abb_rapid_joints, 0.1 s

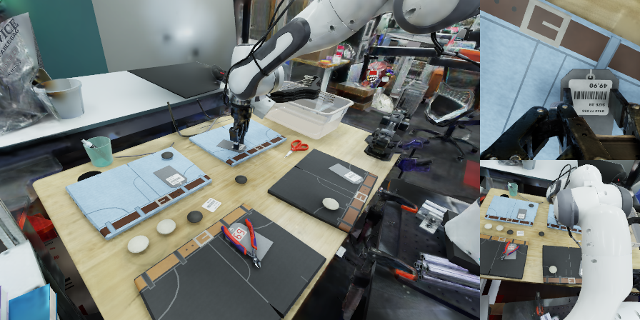R joints 5 51 -12 -85 15 135 -24, 707 -48 34, 0 1 -100, -17 98 1, 42. Camera 308 608 481, 42 -71 -56, -83 -55 7
MoveAbsJ [5.5,51.5,-11.6,-84.9,14.5,135.3,-24.5], vmax, fine, tool0;
g_MoveTo 41.7;

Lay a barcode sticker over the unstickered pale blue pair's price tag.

MoveAbsJ [5.5,51.5,-11.6,-84.9,14.5,135.4,-24.5], vmax, fine, tool0;
g_MoveTo 7.8;
